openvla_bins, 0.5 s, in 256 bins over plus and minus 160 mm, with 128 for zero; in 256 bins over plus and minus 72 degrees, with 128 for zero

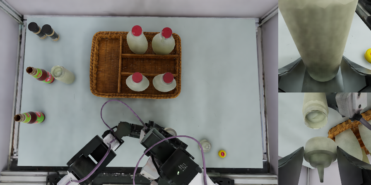R 103 159 775, -4 5 100, -84 -54 -1, 56. L 103 191 968, 98 20 2, -19 98 -10, 58. Camera 1008, 0 -11 -99

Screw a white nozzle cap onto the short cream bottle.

125 135 153 125 131 127 127 128 128 128 128 128 128 120
